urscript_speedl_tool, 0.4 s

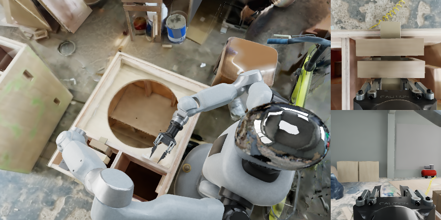R -47 990 149, -54 0 -84, -84 -1 54, 41. L -359 1108 161, -2 100 -7, -91 1 41, 39. Camera 1875, 0 93 36, 100 0 0

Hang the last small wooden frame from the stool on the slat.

speedl(in_tool([0.000, 0.000, 0.000, 0.00, 0.00, 0.00]), a=5) # right
rq_move(149) # right
speedl(in_tool([-0.002, -0.002, 0.024, 0.00, 0.00, 0.00]), a=5) # left
rq_move(255) # left
